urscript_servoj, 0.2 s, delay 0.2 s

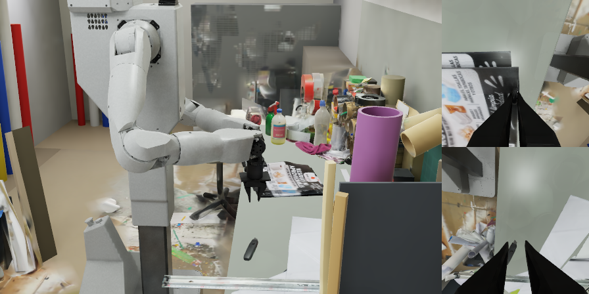R joints -11 -56 38 109 32 -28 79, 426 -283 124, 0 5 -100, 99 13 0, 29. L joints 11 23 -43 -96 -55 48 81, 428 44 33, 0 -11 -99, -99 -12 1, 9. Torso joints -148. Base. Head 0 52. Camera 400 -1819 878, -6 94 -34, 100 6 0
servoj([-0.1978, -0.9787, 0.6596, 1.9059, 0.5596, -0.4973, 1.3711]) # right
rq_move(172) # right
servoj([0.1895, 0.4057, -0.7532, -1.6760, -0.9613, 0.8395, 1.4145]) # left
rq_move(230) # left
set_torso([-0.148])
set_base([0.000, 0.000, 0.0000])
set_head([0.0000, 0.9081])

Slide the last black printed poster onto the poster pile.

rq_move(170) # right
servoj([0.1996, 0.3205, -0.7624, -1.6149, -1.1045, 0.8441, 1.4737]) # left
rq_move(255) # left
set_base([0.000, 0.000, -0.0005])
